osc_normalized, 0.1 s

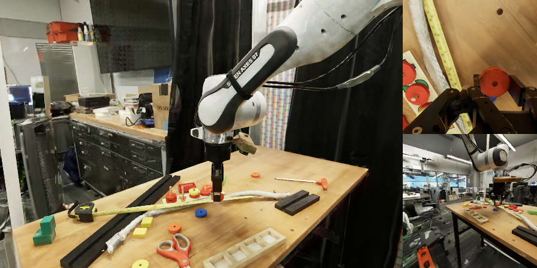R 572 -9 69, 1 0 -100, -67 74 -1, 36. Camera 122 471 407, 71 -67 -22, -69 -72 -3

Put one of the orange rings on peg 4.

[0.088, 0.012, 0.025, 0.000, 0.000, 0.000, 1.00]
